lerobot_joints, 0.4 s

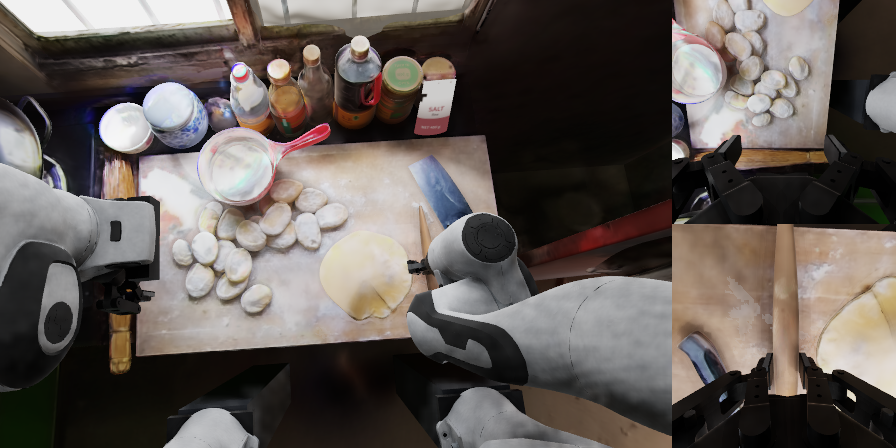R joints -11 2 22 -169 -4 170 147, 315 -202 50, -1 0 -100, -5 100 0, 26. L joints 0 -41 1 -154 -1 113 45, 327 272 320, -1 -2 -100, -100 -2 1, 85. Camera 232 5 908, 22 -1 -98, -7 -100 0
{"right_j1.pos": -11.3, "right_j2.pos": 1.8, "right_j3.pos": 22.4, "right_j4.pos": -168.9, "right_j5.pos": -4.2, "right_j6.pos": 170.2, "right_j7.pos": 147.1, "right_grip.pos": 31, "left_j1.pos": 0.3, "left_j2.pos": -40.8, "left_j3.pos": 1.0, "left_j4.pos": -153.9, "left_j5.pos": -0.8, "left_j6.pos": 112.6, "left_j7.pos": 45.0, "left_grip.pos": 100}

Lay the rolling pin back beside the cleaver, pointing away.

{"right_j1.pos": -11.3, "right_j2.pos": 3.0, "right_j3.pos": 21.7, "right_j4.pos": -168.3, "right_j5.pos": -5.4, "right_j6.pos": 170.6, "right_j7.pos": 147.8, "right_grip.pos": 0, "left_j1.pos": 0.3, "left_j2.pos": -40.8, "left_j3.pos": 1.0, "left_j4.pos": -153.9, "left_j5.pos": -0.8, "left_j6.pos": 112.6, "left_j7.pos": 45.0, "left_grip.pos": 100}
